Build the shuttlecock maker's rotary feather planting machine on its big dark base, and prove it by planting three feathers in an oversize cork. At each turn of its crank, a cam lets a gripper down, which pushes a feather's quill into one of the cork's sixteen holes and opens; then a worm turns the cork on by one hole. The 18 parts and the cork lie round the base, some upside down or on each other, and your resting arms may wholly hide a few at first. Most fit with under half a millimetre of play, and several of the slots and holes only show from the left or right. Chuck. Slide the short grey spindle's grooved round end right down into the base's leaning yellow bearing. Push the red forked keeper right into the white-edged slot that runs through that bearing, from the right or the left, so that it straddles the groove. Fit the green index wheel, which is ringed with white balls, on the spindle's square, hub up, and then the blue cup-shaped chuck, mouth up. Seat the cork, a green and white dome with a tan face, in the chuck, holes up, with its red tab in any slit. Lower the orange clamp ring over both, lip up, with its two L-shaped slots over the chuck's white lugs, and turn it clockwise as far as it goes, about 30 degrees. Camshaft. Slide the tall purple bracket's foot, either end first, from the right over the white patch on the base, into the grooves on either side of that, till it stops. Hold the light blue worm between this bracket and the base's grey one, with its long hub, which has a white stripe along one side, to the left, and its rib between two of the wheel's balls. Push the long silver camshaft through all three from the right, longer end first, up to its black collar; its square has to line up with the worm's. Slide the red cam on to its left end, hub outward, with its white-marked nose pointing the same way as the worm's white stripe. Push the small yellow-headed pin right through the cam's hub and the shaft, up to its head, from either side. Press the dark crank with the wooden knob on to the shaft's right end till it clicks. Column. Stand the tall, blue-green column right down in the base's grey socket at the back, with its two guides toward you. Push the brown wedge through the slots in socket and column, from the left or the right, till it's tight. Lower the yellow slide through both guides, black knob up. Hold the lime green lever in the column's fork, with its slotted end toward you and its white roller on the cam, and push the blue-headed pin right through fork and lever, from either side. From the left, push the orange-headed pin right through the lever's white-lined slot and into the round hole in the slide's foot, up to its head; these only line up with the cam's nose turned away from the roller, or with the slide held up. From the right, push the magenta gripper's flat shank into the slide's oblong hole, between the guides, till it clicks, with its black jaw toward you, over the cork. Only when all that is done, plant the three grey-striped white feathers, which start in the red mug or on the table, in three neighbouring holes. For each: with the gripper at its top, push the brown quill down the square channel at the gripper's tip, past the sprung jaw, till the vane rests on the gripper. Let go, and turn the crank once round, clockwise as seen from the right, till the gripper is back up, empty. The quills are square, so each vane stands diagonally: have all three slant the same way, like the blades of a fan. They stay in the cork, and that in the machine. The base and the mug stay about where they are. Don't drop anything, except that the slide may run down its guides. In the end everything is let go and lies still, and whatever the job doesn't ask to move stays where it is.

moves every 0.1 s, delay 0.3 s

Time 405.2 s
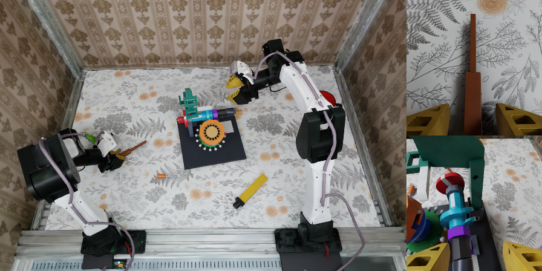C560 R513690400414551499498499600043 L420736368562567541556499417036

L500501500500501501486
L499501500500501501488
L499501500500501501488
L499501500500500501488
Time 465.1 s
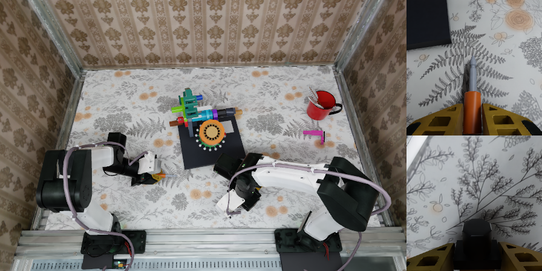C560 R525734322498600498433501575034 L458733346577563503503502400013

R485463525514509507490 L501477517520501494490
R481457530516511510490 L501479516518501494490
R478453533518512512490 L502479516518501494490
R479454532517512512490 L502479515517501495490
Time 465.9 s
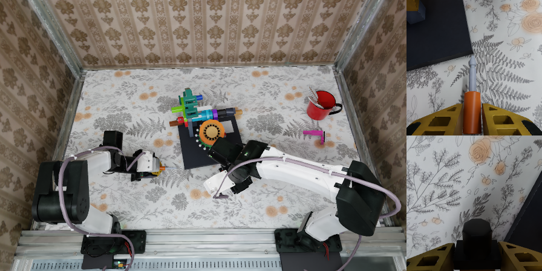C560 R516718334488598517450479584034 L458728350579559516503523403013

R475445534519514517490 L500468522527502494490
R476447532518512517490 L500470519525502495490
R473442533520512519490 L500467519526502495490
R474441534520513520490 L501465520528503495490
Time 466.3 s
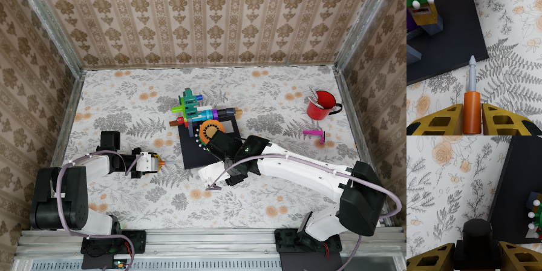C560 R512711340485595528461468587034 L458725354580554525503538408013

R477445530519512518490 L500467518525503496490
R475438532520513521490 L500464518527503496490
R474435533520514522490 L500462518529503496490
R477439530518512520490 L499465515526503497490
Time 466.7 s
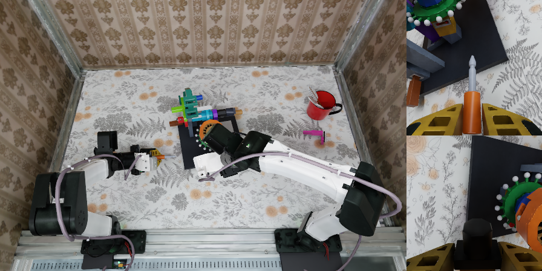C560 R508704346479590539475457587034 L458721357582547534504554416013

R475433531520514523490 L499462516528503497490
R475432532520515524490 L499458517531503498490
R475426534521517527490 L500454516534504498490
R478435529518513523490 L500460513528504498490
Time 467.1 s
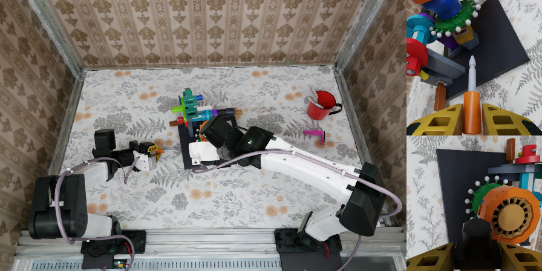C560 R503695352474583549490447584034 L458716361583539540504568427013

R479434529518514524490 L499458513529504498490
R480433528518515525490 L499456512531504499490
R478426531519517528490 L500453512533504499490
R480434526517514524490 L500461509527503499490
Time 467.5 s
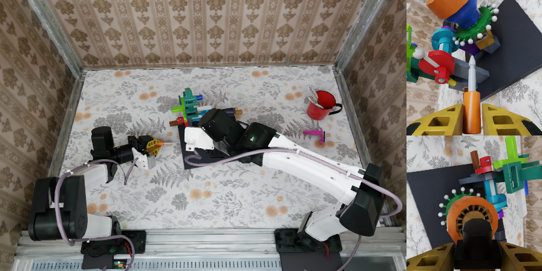C560 R499684358469574560508439579034 L458709364584529545503581442013

R482432525518514526490 L501459509528504500490
R484430525518515527490 L502458508529504500490
R483425526518516530490 L503456510530504500490
R485431522517513527490 L502464508524503500490
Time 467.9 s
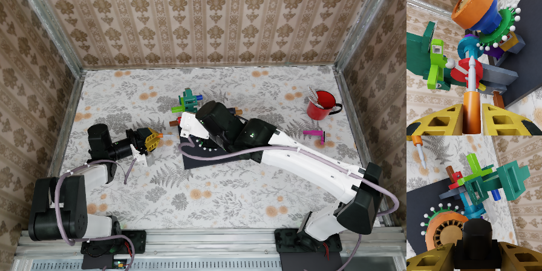C560 R496674363467565569525436573034 L458702367586518548502592461013

R486428521517514529490 L502465509524503500490
R488428520517515530490 L503464511523503499490
R487421521518516533490 L505463514524503499490
R489429517516513529490 L505466513520502499490
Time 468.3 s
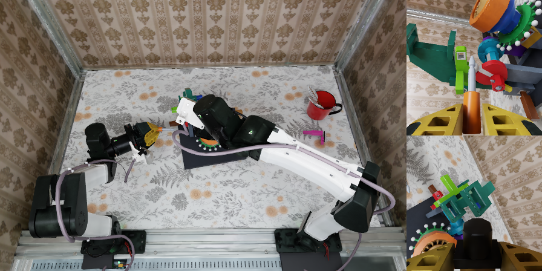C560 R493666367466555576542436565034 L459695368587509548501598480013

R491428516516513530490 L504469509517501500490
R493428516516514532490 L502474506513501500490
R492425517517515535490 L501478505510500500490
R493422516517515538490 L501479505509500500490
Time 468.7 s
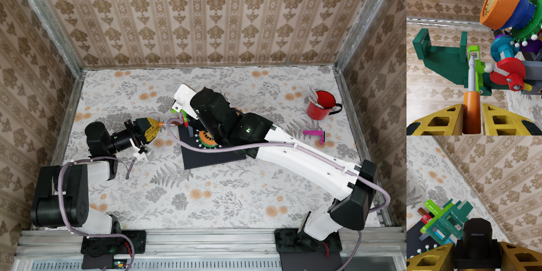C560 R490657371466545583559441556034 L460692371588503547501600492013

R494422515517515539490 L501479505509500500490
R496423513517515540490 L500482504508500499490
R497426512516515541490 L500487502505500499490
R498429510516515542490 L500493500
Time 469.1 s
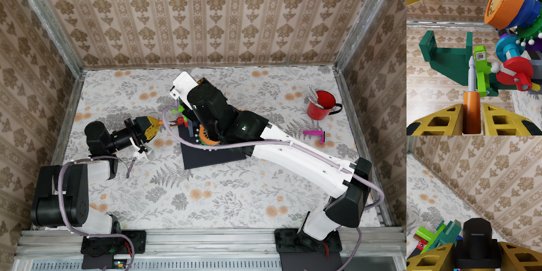C560 R488649376468533589574450545034 L460690371588501547501600496013

R498435509516514542490 L500497500
R498440508515513542490
R499452507514512538490
R499462505512510534490
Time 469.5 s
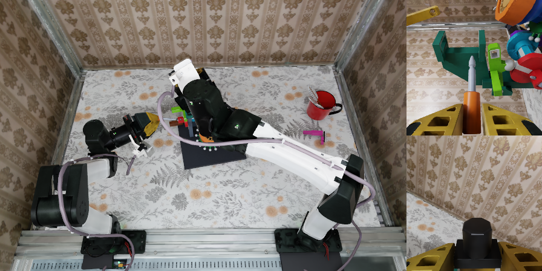C560 R485641380472519594589468533034 L460686372588498547502600502013

R501467502511508528490
R503475500509505521490
R504480498508504515490
R504482498507503512490
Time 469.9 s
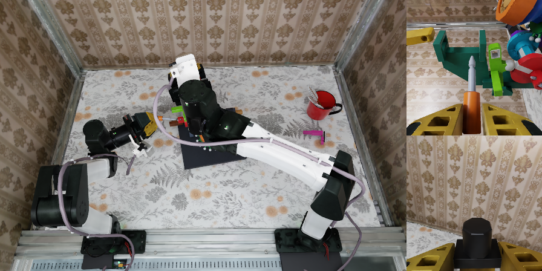C560 R483636382477508597596487524034 L460686372588497547502600502013

R504481497507503511490
R504480497506502510490
R504482497506502509490
R504484497505502508490
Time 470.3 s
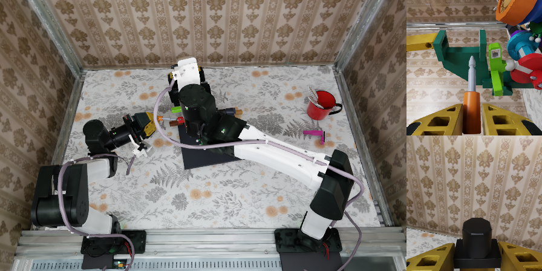C560 R483638383478505598597492522034 L460686372588497547502600502013

R504482497505502508490
R504480497505502508490
R504480497505502507490
R504480497505502507490
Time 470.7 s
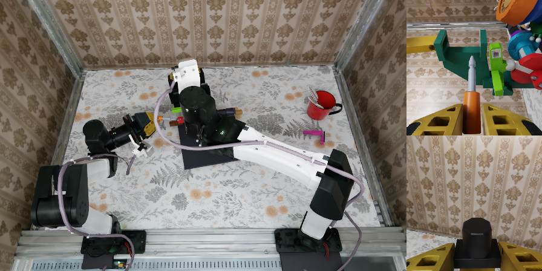C560 R482639383479504598597493522034 L460686372588497547502600502013

R504480497505502507490
R504480497505502507490
R504480497505502507490
R504481497505501507490
R503483497504501506490
R503487498503500504490
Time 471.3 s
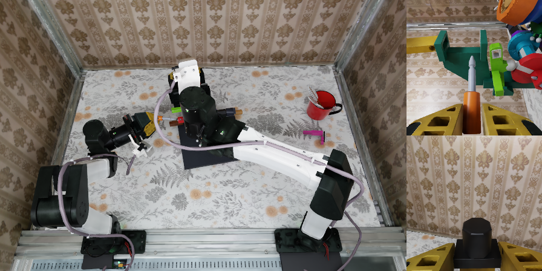C560 R483639383479504598598494521034 L460686372588497547502600502013

R503491498
R502493499
R502495499
R502495499
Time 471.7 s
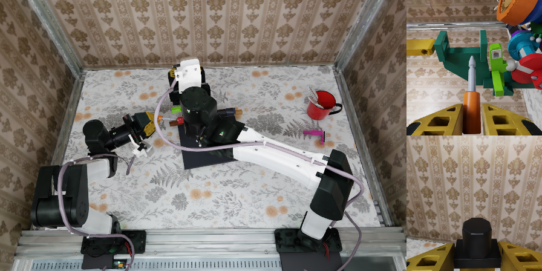C560 R483636383480500598598498520034 L460686372588497547502600502013

R502496499
R502496499
R502496499
R501498499
hold
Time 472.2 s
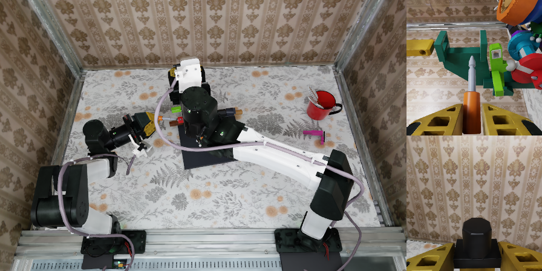C560 R483635383480499598598498520034 L460686372588497547502600502013

hold
R499502501
R499502501
R499502501
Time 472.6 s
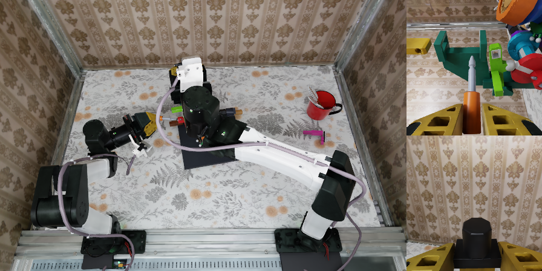C560 R484634382480498598598499520034 L460686372588497547502600502013

R499502501
R499502501
R500505500499499500490
R500508499499499501490
R500508499
R500507499
R500504499
R500502499
hold
R501498499500499503490
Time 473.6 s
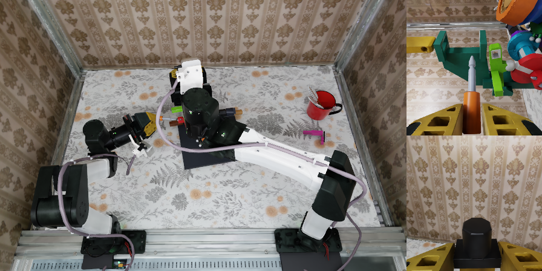C560 R484637382480500598598498520034 L460686372588497547502600502013

R501498499500499503490
R500499499500499503490
R500501500
R499502500
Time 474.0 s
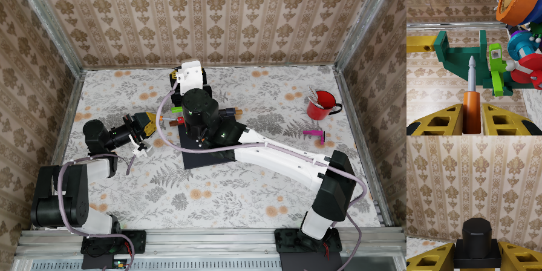C560 R484637382480500598598497520034 L460686372588497547502600502013

R499502500
R500502500
R500501500
R500501500
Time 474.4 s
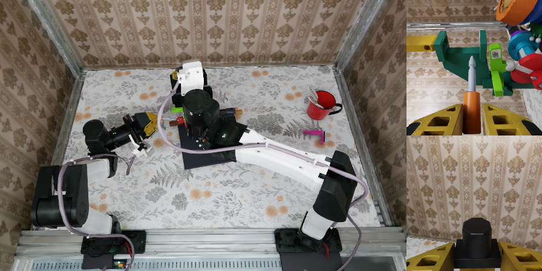C560 R484638382480500598598498520034 L460686372588497547502600502013

R500501501
hold
hold
hold
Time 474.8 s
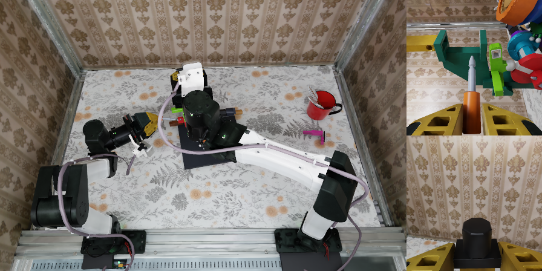C560 R484639382480500598598499520034 L460686372588497547502600502013

hold
R499502500500500501505
R500504499
R500506499
R500508500
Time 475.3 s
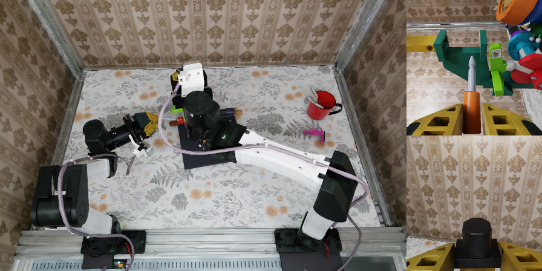C560 R484639382480500598598499520034 L460686372588497547502600502013

R499511501
R498514501
R498516501498500497500
R497516501498500497500
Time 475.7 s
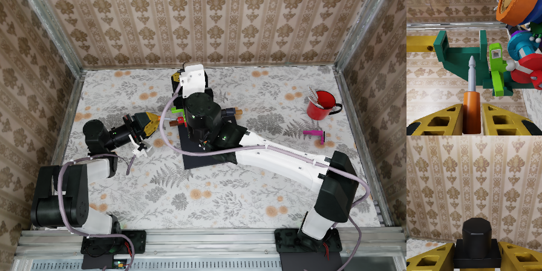C560 R485639382480499598598501520034 L460686372588497547502600502013

R496518501498500496500
R496520501498500496500
R496520502497500496500
R495522502497500496500
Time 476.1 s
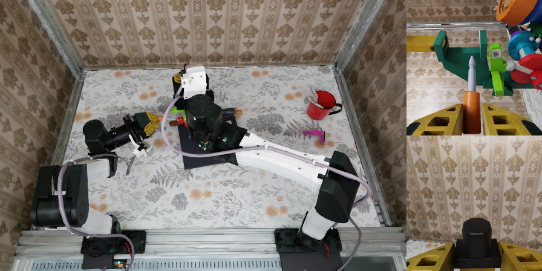C560 R485640381480498598598502520034 L460686372588497547502600502013

R495524502497500495500
R495525502497500495500
R494527503497500494500
R493530503496500494500
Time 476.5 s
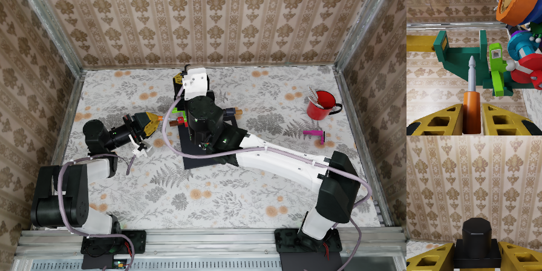C560 R485640381480497598598503520034 L460686372588497547502600502013

R493530503496499493500
R492533503495499492500
R492536504495499492500
R491536504495499491500
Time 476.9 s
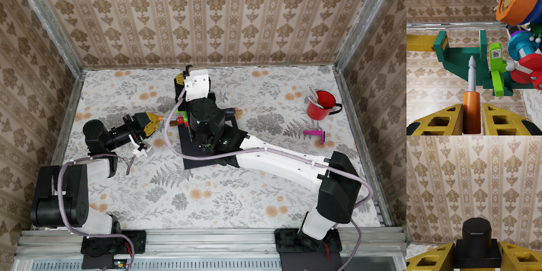C560 R486641381481495598598505520034 L460686372588497547502600502013

R490539504494499490500
R500500500500500500500
hold
hold
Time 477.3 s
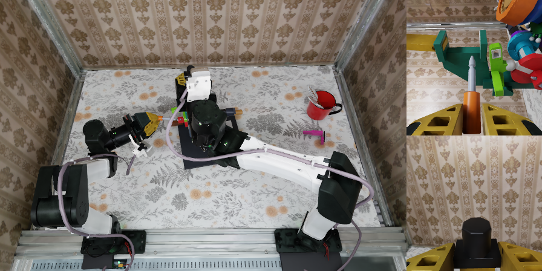C560 R487641381481493598598507520034 L460686372588497547502600502013

hold
R497501501499500497500
R495501502498501495500
R493501503497501493500
R491500503497501492500
R490500503497501492500
R490501502498501494500
R490506503498501494500
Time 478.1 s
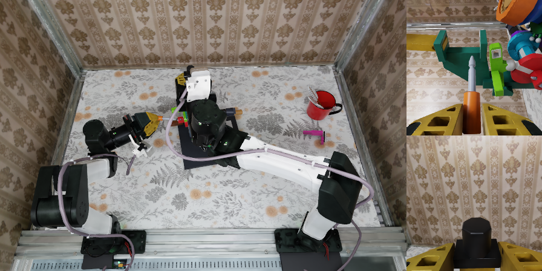C560 R487641381481494598598506520034 L460686372588497547502600502013

R490511503498501494500
R490512503498501494500
R491513503498501494500
R491514503498501494500
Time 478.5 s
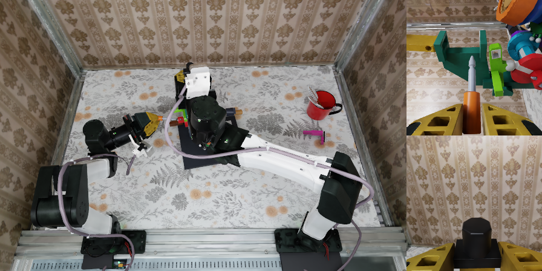C560 R487638381481494598598506520034 L460686372588497547502600502013

R490516503498501494500
R491518503498501494500
R491519503498501494500
R491522503498501494500
R490524503498501494500
R490526503498501494500
R491526503498501495500
R491528503498501494500
R490529503498501494500
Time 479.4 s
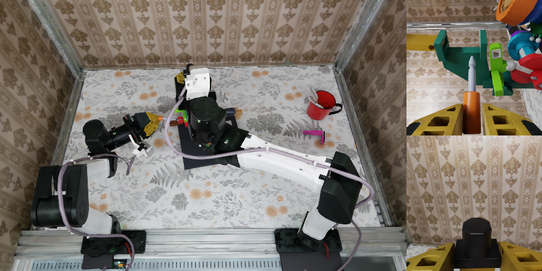C560 R487639381481495598598505520034 L460686372588497547502600502013

R490528503498501494500
R490531503497501493500
R490534503497501493500
R489535503496501492500
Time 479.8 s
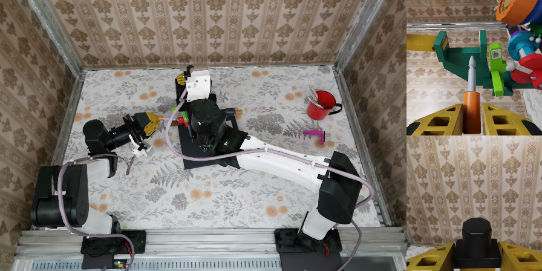C560 R487641381481494598598506520034 L460686372588497547502600502013

R489537504496501492500
R489540504495501491500
R488541504495500491500
R488543504494500490500
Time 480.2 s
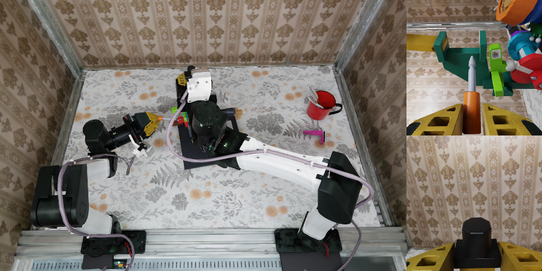C560 R487641381481492598598508519034 L460686372588497547502600502013

R500500500500500500500
hold
hold
R499502500
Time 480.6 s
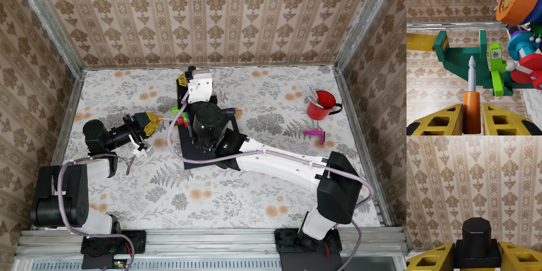C560 R487641381482490598598508519034 L460686372588497547502600502013

R497501501499500497500 L500500500500500500505
R495500502498500495500
R493499503497500494500
R491498504496500492500
R490498504496500492500
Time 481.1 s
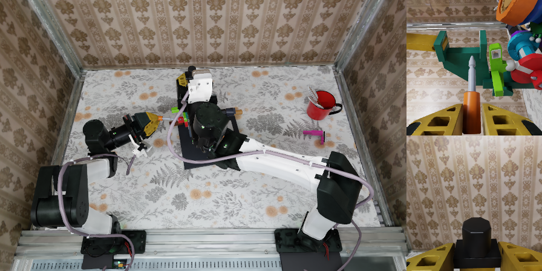C560 R487641381482490598598508519034 L460686372588497547502600502014

R490497505497501492500
R490502505497501493500
R490508504497501493500
R490512504498501493500
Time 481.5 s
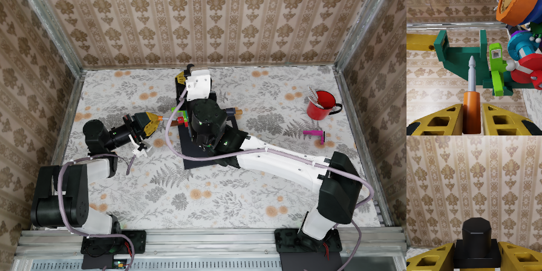C560 R487639381481493598598506519034 L460686372588497547502600502014

R491512504498501494500
R491511504498501494500
R491511504498501495500
R492510504499501495500
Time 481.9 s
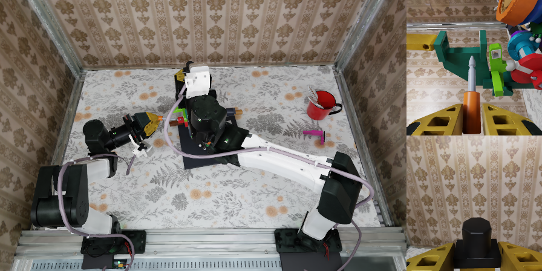C560 R487637381481494598598505519034 L460686372588497547502600502014

R495506502499501496500
R498502500
hold
R501498500
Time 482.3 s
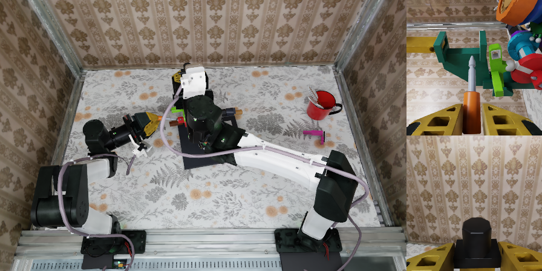C560 R485640382481496598598501519034 L460686372588497547502600502014

R500497500
R500498500
R501498500
hold
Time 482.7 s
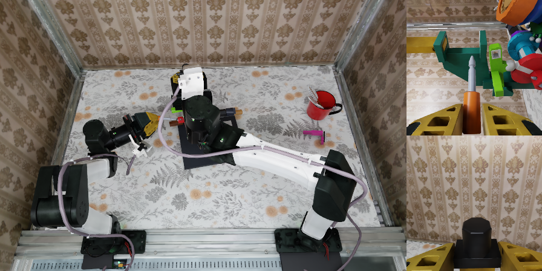C560 R484640382481497598598499519034 L460686372588497547502600502014

hold
R502501501
R503502502499500500500
R502505501499501500500
R502508500498503499500
R501508500498503498500
R501511501498500498500
R501513503498498498500
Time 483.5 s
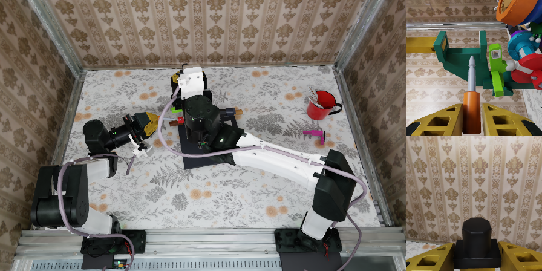C560 R484640382481497598598499519034 L460686372588497547502600502014

R501515504498496497500
R501518503497499497500
R499520501497502496500
R499521500497499497500
R501523502497496497500
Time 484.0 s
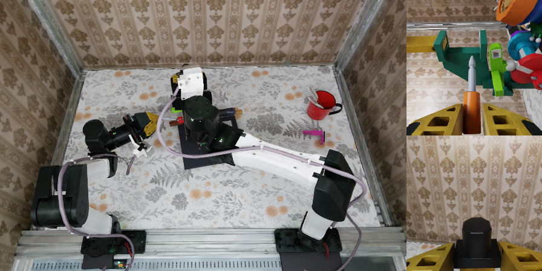C560 R484641382482497598598499518034 L460686372588497547502600502014

R500525502498497497500
R499526502498499497500
R499520501
R501518502
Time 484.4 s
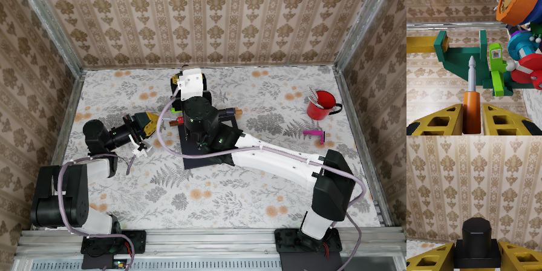C560 R484643382482498598598498518034 L460686372588497547502600502014

R501519502
R501520502
R501520502
R501519502
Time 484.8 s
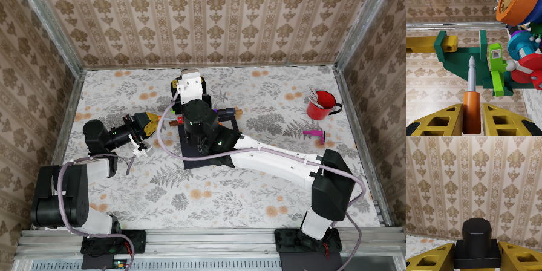C560 R484646382481499598598497519034 L460686372588497547502600502014

R501519501
R501519501
R501519501500500501500
R502518501
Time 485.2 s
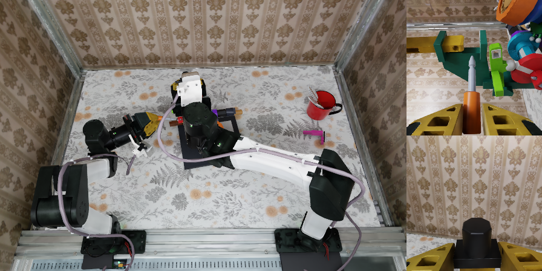C560 R483648382481499598598496519034 L460686372588497547502600502014

R501516501
R501513501
R501511501
R501511501
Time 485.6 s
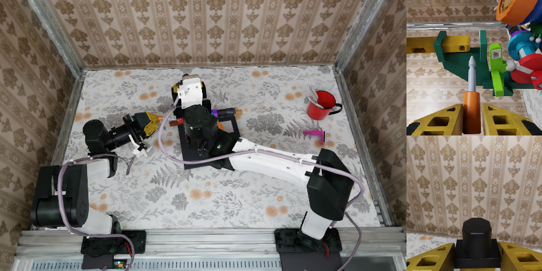C560 R484650382481499598598497518034 L460686372588497547502600502014

R501511501
R501510501
R500507501
R500502501
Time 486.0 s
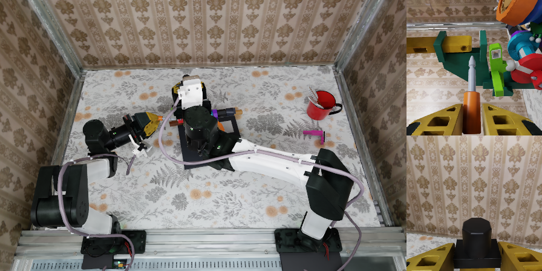C560 R484651382482499598598497518034 L460686372588497547502600502014

hold
hold
hold
R502500501500499503500
